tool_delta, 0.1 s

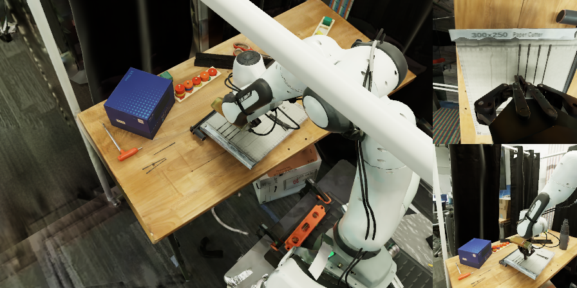R 86 1173 820, 0 100 1, -70 0 71, 2. Camera 1234, -1 84 54, 100 1 0

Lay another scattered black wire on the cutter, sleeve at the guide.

R501498499500500500499
